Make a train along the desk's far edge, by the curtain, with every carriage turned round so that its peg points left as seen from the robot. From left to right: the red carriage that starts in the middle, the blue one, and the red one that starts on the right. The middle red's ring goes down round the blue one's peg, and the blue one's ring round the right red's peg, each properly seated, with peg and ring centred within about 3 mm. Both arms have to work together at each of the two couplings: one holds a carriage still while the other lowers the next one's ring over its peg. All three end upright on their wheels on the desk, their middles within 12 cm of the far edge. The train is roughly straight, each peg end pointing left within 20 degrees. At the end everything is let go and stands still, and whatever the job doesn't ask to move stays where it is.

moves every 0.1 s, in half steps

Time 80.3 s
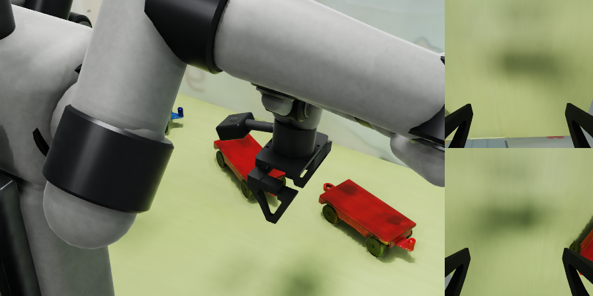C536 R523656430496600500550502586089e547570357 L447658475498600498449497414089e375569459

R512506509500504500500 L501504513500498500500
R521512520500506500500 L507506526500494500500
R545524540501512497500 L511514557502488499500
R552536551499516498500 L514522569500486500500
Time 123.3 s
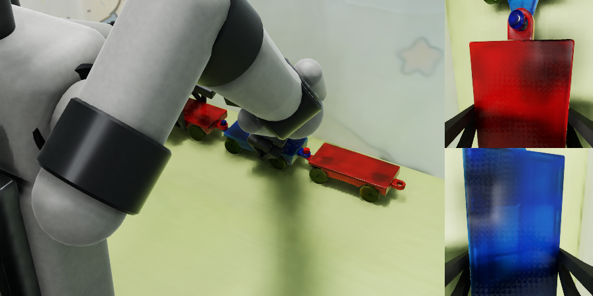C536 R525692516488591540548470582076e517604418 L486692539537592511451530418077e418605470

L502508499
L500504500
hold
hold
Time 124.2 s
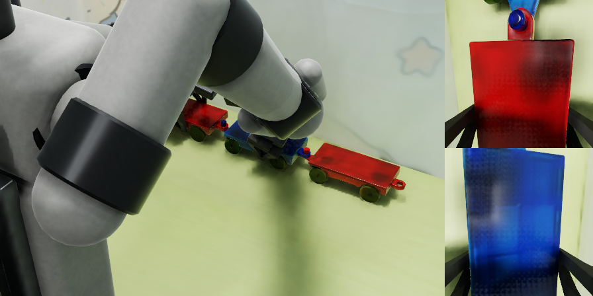C536 R525692516488591540548470582076e517604418 L486692539537592512451530418077e419605469

R502500499500500500514 L499502498500500500514
R500500500500500500514 L499502498500500500514
R500492500500500500510 L497494499500500500510
R499484498 L498482501
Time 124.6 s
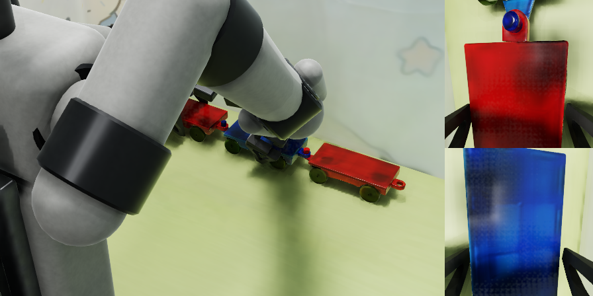C536 R525692515489591540548470582089e518604418 L486693538537592511450530419089e418605469

R500464496 L496460500
R501442495 L493442500
R507434477 L481430492
R509438457 L470432481
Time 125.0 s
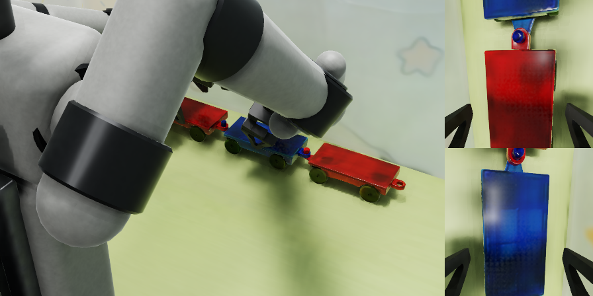C536 R522681513488591540548470583089e527599411 L486682534538592512451531419089e408600470

R522458421 L450452460
R531468397 L436466448
R543478374 L426474439
R548478366 L421476438
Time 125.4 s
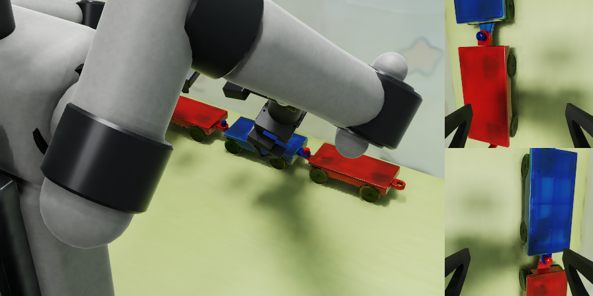C536 R525674492487591540547470583089e540591394 L475676521538592511450530419089e392591469

R548478371 L425474442
R544480380 L432474445
R533484412 L448478461
R522486440 L461486474
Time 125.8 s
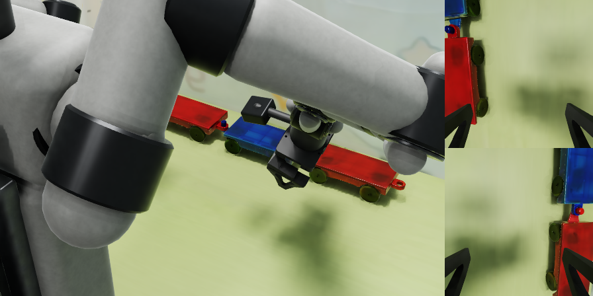C536 R531672472489591540548470582089e547583377 L465672510538592511450530419089e381582464

R510490473 L481490492
R501494490 L493492500
L498494504
L501494502
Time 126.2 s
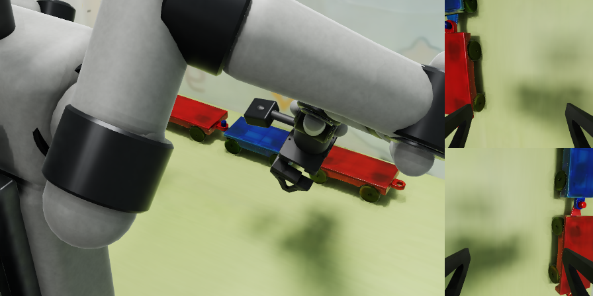C536 R533671468489591540548469582089e547581374 L463671509537592512450530419089e379580463

L501496502
L501496502
hold
hold
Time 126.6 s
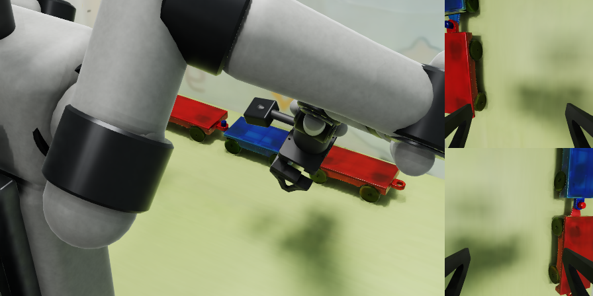C536 R532670468489591540548469582089e547580374 L463671509537592512451531419089e379580463

hold
hold
hold
hold
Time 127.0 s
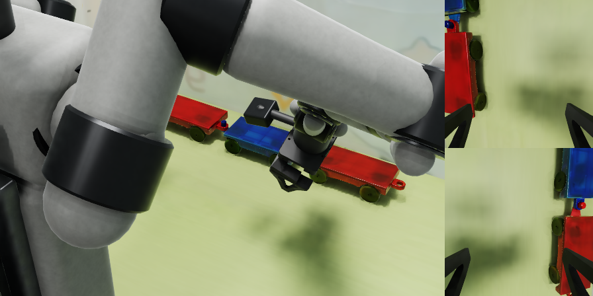C536 R532670468489591540548469582089e547580374 L463671509537592512451531418089e379580463

hold
hold
hold
hold
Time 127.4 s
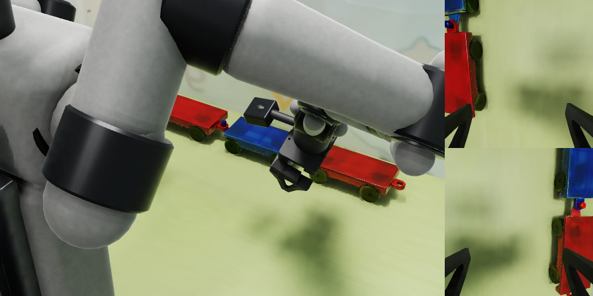C536 R532670468489591540548469582089e547580374 L463671509537592512451531418089e379580463

hold
hold
hold
hold
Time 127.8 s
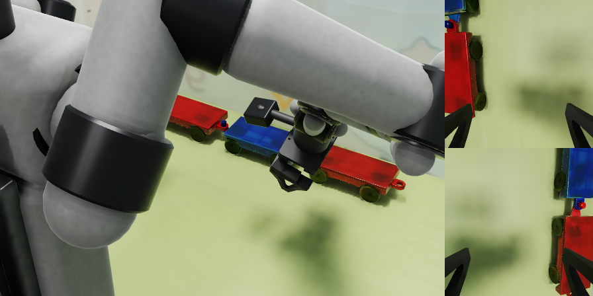C536 R532670468489591540548469582089e547580374 L463671509537592512451531418089e379580463

done
